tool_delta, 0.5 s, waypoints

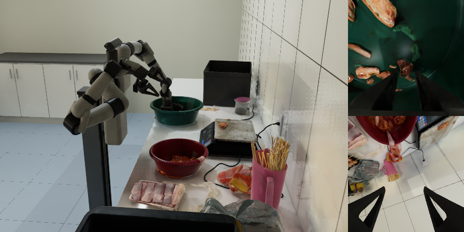R -59 421 1516, 79 61 -7, 37 -39 85, 89. L -48 825 2218, -1 100 0, -32 0 -95, 40. Camera 847, 0 34 94, 100 0 0

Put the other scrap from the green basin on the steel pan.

L503499506501501500495
